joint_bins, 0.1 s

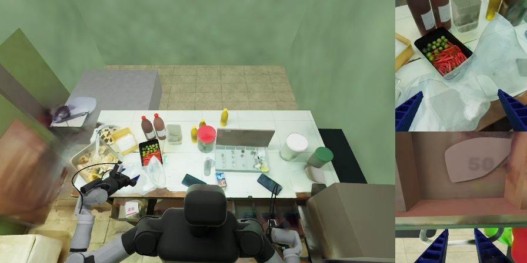R joints 51 -45 -16 -124 -51 63 -97, 32 -441 -73, 10 1 -99, 3 -100 0, 36. L joints 46 66 58 -122 110 51 118, 336 413 250, 74 -32 -59, -38 -92 3, 103. Camera -116 -18 1337, 57 3 -82, 3 -100 -2

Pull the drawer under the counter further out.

132 129 127 128 127 125 125 88 128 128 128 128 128 128 128 255
